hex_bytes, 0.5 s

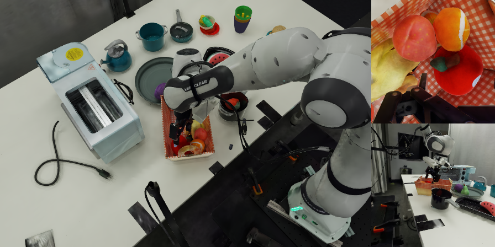R -21 974 433, -6 91 -41, -49 -39 -78, 87. Camera 1059, -1 89 45, 100 1 0

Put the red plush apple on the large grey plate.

7FC80092280D8077FF036
